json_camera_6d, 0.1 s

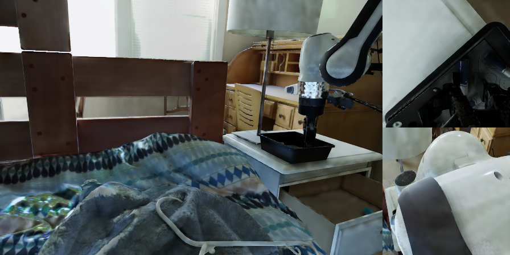R 377 66 843, 5 95 29, -33 29 -90, 26. Camera 359, 4 -97 -25
{"arm": {"position": [0.377, 0.066, 0.843], "rotation": [0.944, 0.055, -0.325, -0.326, 0.293, -0.899], "gripper": 0.026}}

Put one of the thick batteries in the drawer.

{"arm": {"position": [0.373, 0.071, 0.850], "rotation": [0.946, 0.066, -0.316, -0.321, 0.306, -0.896], "gripper": 0.026}}
